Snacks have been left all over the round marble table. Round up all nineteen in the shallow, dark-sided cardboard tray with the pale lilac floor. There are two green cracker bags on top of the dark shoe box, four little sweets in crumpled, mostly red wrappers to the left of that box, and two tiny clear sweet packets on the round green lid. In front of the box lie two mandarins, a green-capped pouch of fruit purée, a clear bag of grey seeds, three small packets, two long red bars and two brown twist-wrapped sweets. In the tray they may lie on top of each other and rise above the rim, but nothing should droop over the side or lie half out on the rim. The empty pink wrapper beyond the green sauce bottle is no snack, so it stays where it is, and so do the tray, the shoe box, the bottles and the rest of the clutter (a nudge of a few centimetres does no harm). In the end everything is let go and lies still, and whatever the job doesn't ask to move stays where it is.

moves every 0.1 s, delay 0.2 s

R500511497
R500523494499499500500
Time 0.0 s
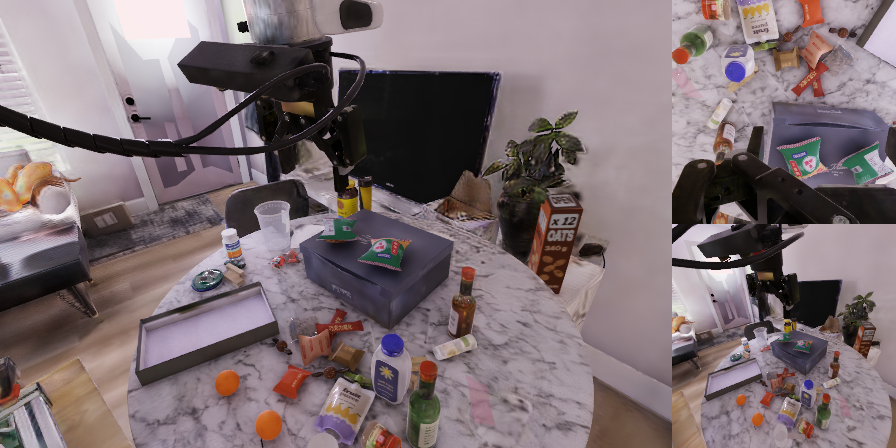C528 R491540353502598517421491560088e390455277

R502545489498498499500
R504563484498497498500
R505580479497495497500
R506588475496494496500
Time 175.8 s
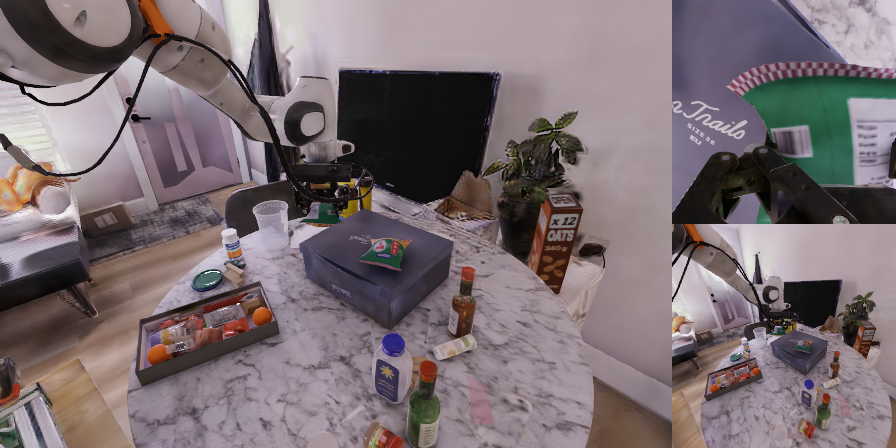C528 R480599439498600500401498517069e422485347

R421497434500526497490
R424495435501528496490
R426493437501528496490
R427492440502529496490
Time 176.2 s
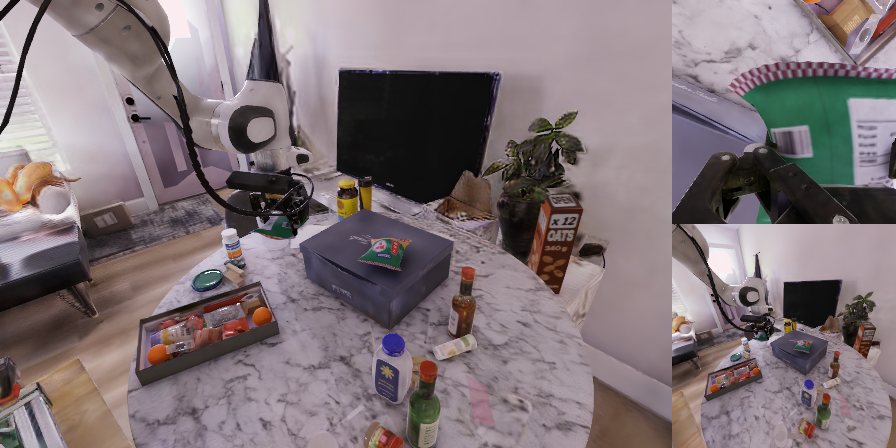C528 R454600422497600498408498540069e410470335

R428492442502529496490
R429493444503529496490
R429494446503528497490
R432506450504527497490
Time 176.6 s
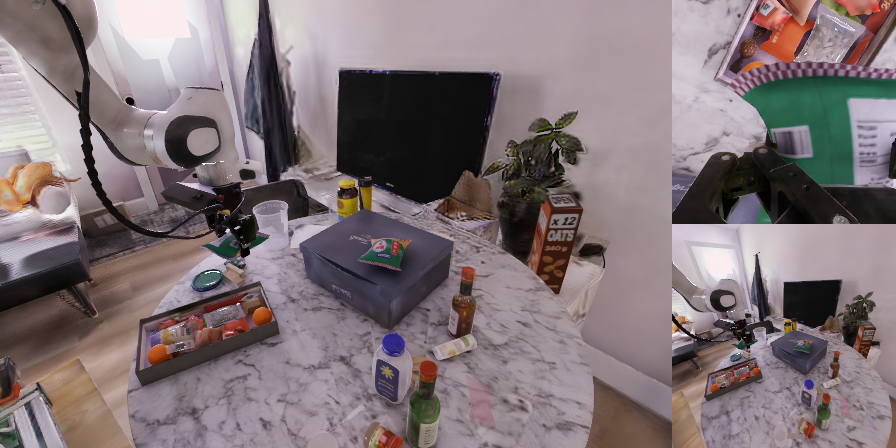C528 R430600405498600496422501563069e402461321

R434517454504526497490
R446540463504525497490
R457558472503524498490
R475568485503520498490
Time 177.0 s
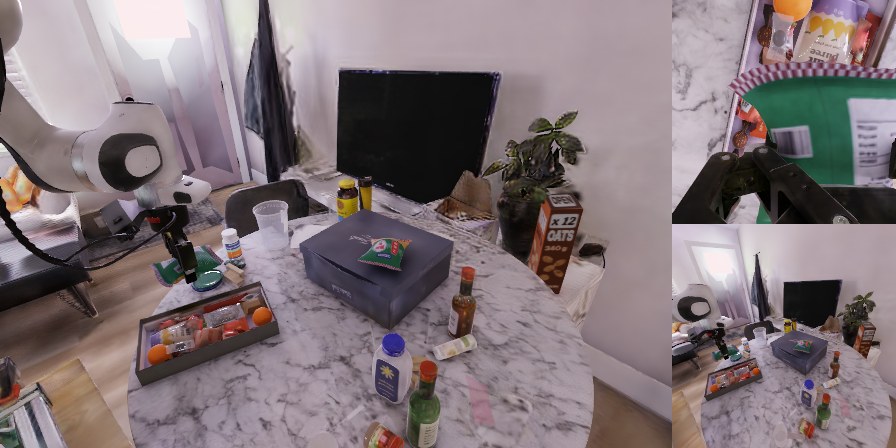C528 R408606389498600497440501580069e398457313

R487574497502517498490
R497565507501512498490
R501554513501508498490
R502539517501505499490
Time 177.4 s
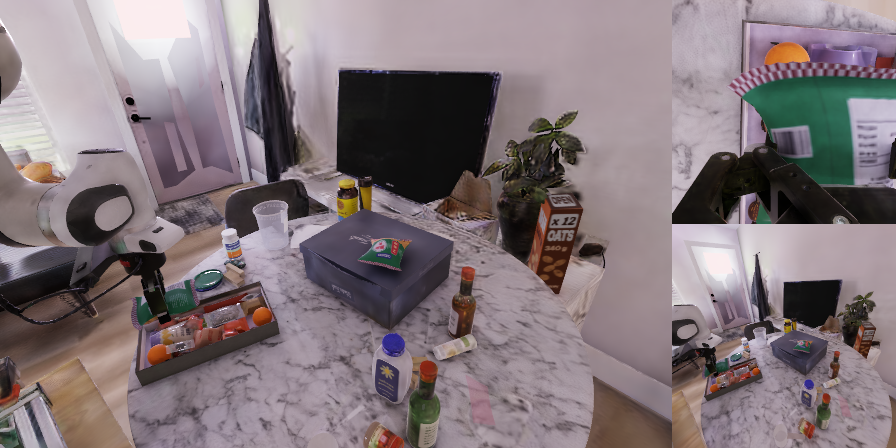C528 R400624381499600499452501588069e395461323

R503528520502505499490
R503517520503504500490
R502511519503504500490
R501507518503503500490
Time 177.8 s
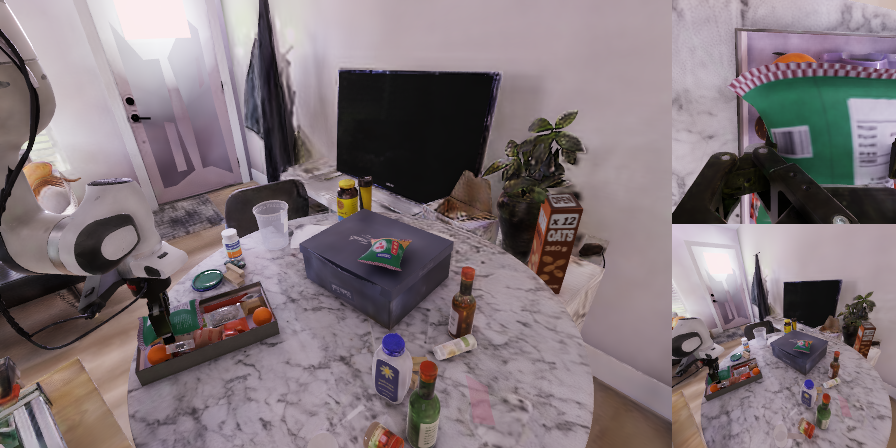C528 R401633381500600497454502589069e395467334

R501505517502503500490
R501504517502503500490
R502504516502503500490
R502505513502503500519
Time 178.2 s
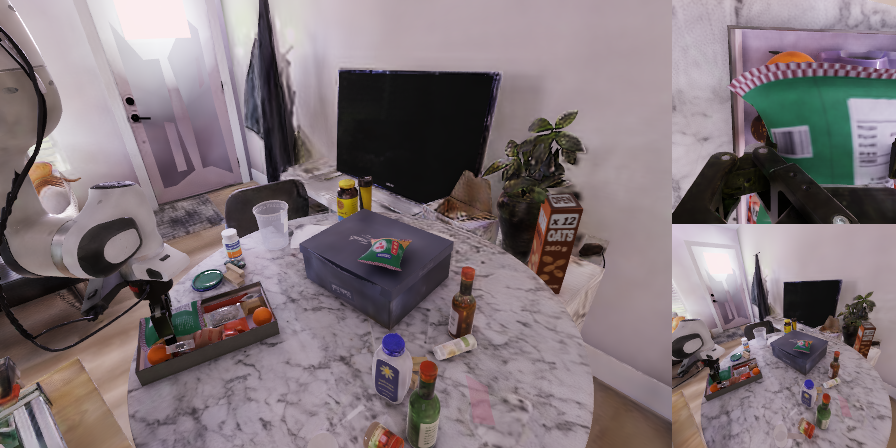C528 R400634382500600498454502589069e395469336

R501505509501502500519
R500504504501501499519
R499502501500501499513
hold
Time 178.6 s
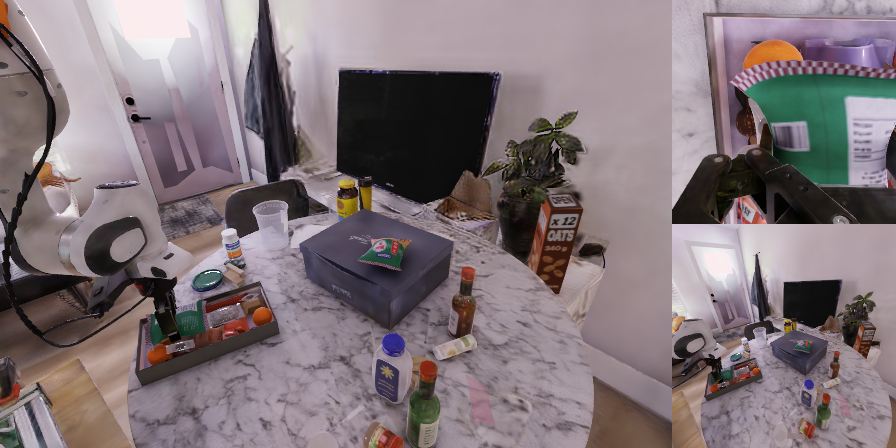C528 R401635385500600500456500590084e396470338

R499498499
R500497499
R501497499
R502497499
